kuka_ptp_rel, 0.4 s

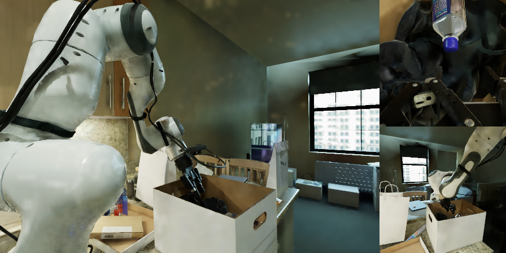R joints 21 14 -2 -123 -38 128 -58, 546 81 239, 11 -50 -86, -97 -25 2, 55. Camera -101 -350 510, 81 59 0, 59 -81 -1

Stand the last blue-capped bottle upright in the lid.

PTP_REL {A1 -0.18, A2 2.37, A3 -0.99, A4 0.00, A5 -2.85, A6 1.66, A7 1.71}
GRIP(55.3)
